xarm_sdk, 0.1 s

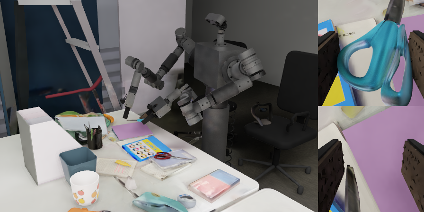R 504 -55 146, 27 -11 -96, -37 -93 0, 41. L 419 2 124, 81 -7 -58, -9 -100 -1, 46. Camera 934 1675 846, -32 -88 -34, -94 34 0
right.set_servo_cartesian([503.7, -55.3, 146.0, 179.8, -17.1, -21.5])
right.set_gripper_position(443)
left.set_servo_cartesian([419.4, 1.9, 124.3, -179.2, -54.2, -5.8])
left.set_gripper_position(503)

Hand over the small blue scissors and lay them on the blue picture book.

right.set_servo_cartesian([505.8, -57.8, 147.7, 179.7, -17.2, -21.3])
right.set_gripper_position(437)
left.set_servo_cartesian([418.1, 2.2, 126.5, -179.1, -54.2, -5.8])
left.set_gripper_position(18)
